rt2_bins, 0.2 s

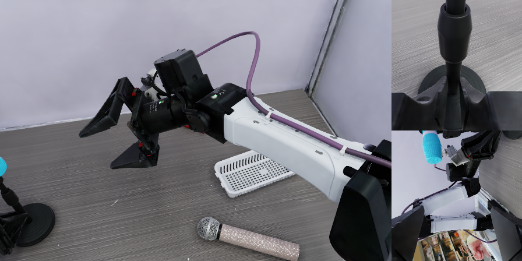R 359 89 295, 21 89 -40, -11 -38 -92, 85. L 392 324 68, 89 -45 -13, -44 -89 4, 17. Camera -41 5 741, 67 -14 -73, -20 -98 1

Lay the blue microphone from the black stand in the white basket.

0 128 128 128 128 128 128 17 128 114 133 128 129 116 252
